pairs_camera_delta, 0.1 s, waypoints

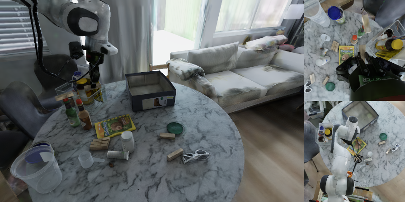R -280 -78 705, -27 83 48, -44 -55 71, 24. Camera 567, 0 -82 -57

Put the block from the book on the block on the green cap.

position x=-45 y=-17 z=-37 rotation rx=-1.9 ry=+1.5 rz=+0.2 grip=-24
